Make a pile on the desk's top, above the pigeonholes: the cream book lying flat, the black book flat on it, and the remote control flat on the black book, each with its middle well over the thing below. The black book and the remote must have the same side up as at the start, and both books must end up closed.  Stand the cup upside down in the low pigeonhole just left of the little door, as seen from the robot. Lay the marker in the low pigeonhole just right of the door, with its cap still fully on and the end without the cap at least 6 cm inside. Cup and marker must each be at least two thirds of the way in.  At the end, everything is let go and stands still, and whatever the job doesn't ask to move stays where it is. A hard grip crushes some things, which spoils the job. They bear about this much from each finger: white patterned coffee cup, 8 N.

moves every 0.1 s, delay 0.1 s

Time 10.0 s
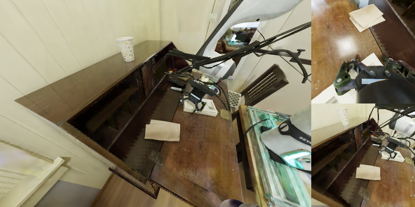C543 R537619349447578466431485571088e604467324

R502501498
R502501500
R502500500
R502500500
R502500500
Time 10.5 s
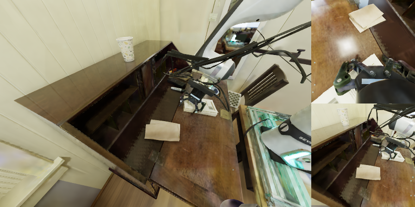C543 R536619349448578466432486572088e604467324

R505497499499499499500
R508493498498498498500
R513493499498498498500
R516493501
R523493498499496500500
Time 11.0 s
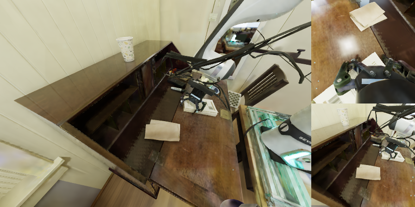C543 R539620349450579465431488571088e604467324

R531494495499494500500
R541496493499492500500
R549497492500490501500
R555498493500489502500
R558498495500489502500
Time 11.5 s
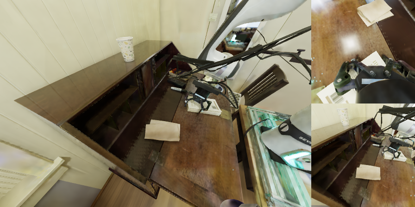C543 R552621349456581461424489564088e607466324

R544496496500491502500
R543496499500492502500
R544496502500492503500
R535495501500494503500
R539495505499495503500
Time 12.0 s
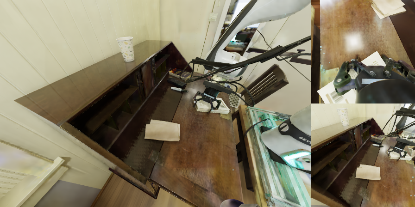C543 R566623351460581458419490558088e610465326

R541495508499495503500
R533494506499496503500
R536495511500497504500
R537496513500497504500
R530496510499497503500
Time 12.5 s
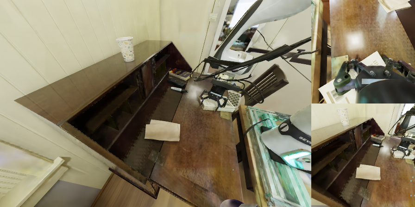C543 R577623355461582458418490556088e613465328

R532496514499498503500
R534498518499498503500
R527498516499498503500
R529499521499499504500
R532500525499500504500
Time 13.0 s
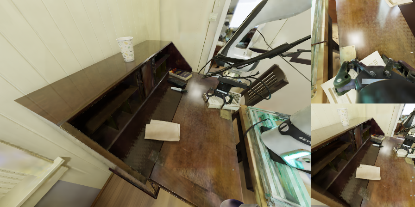C543 R589623362460582458418490557088e617466331

R525500520499500503500
R526500522499500503500
R526501523499500503500
R525501523499500503500
R524502522499500503500
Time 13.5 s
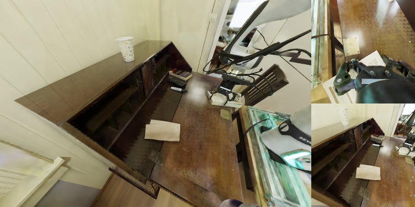C543 R597623369458581459420489560088e618467335

R518501516499499503500
R512501510499498503500
R502499500499497502500
R494498493500497502500
R492484492500497502500
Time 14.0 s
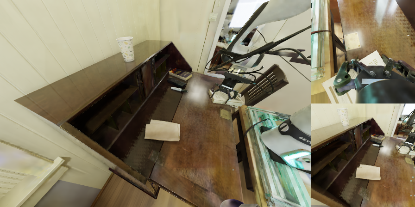C543 R599623372458581459421489560088e619468336

R490471490500497502500
R497457492503497504500
R504445493506498507500
R518452496512498512500
R530463498517497516500
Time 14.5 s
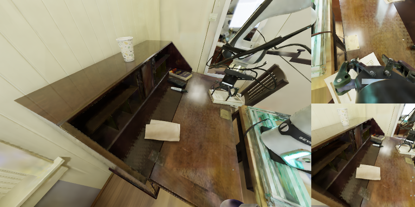C543 R600613374456582463419482556088e624464330

R538476499520496519500
R542486501522496519500
R540491505523496519500
R538493507524496519500
R536492509525496519500
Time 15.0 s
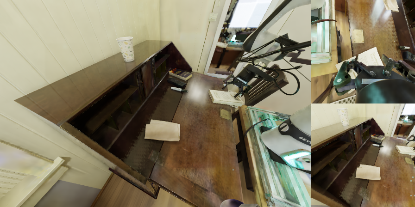C543 R616610376442579481423454544088e633461325

R535492510524495520500
R536493511524495520500
R537495513524495519500
R538497516524495519500
R539498518525495519500
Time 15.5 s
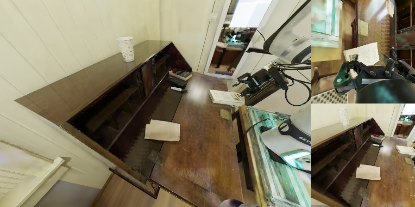C543 R629608379428569496432431526088e639463329

R538504517523495517500
R535509515520496515500
R529512513517497513500
R519510511513497510500
R511512509510498507500
